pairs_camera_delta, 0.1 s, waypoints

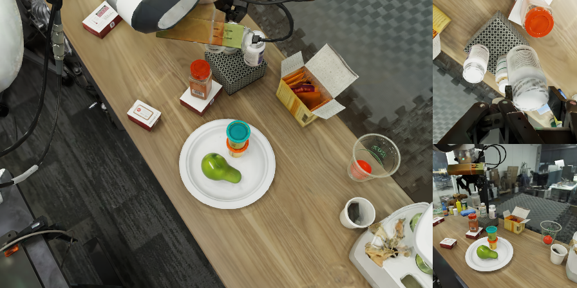R -5 -244 736, 8 6 100, -98 -17 9, 40. Camera 833, 0 -38 -93

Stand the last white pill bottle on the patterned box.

position x=+26 y=-1 z=+4 rotation rx=+0.7 ry=-1.2 rz=-1.0 grip=-39
